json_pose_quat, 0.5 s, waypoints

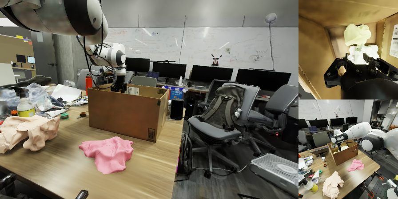R 803 74 191, 10 1 -100, 96 -27 9, 61. Camera 17 -266 412, 96 16 -25, 18 -98 8
{"arm": {"position": [0.803, 0.074, 0.191], "rotation": [0.025, 0.796, 0.603, 0.041], "gripper": 0.061}}

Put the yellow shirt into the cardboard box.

{"arm": {"position": [0.770, 0.071, 0.344], "rotation": [0.015, 0.795, 0.605, 0.029], "gripper": 0.083}}
